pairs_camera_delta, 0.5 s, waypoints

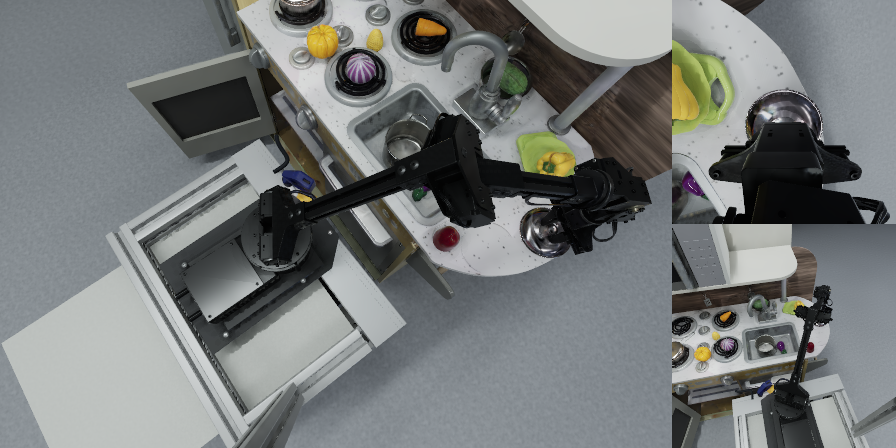R 367 7 602, 0 27 96, 26 93 -26, 18. Camera 675, 0 -28 -96

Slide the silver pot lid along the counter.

position x=-1 y=-8 z=-11 rotation rx=+0.4 ry=-0.1 rz=-0.2 grip=+13
